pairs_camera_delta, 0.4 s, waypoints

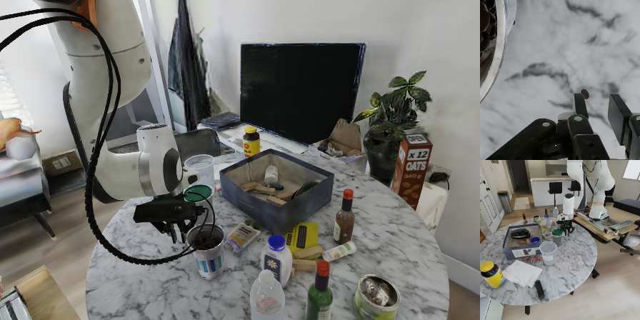R -177 228 735, 7 89 46, -100 6 3, 24. Camera 574, -7 -89 -46

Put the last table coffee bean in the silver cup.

position x=+4 y=+31 z=+21 rotation rx=+0.3 ry=+0.0 rz=+0.3 grip=+1
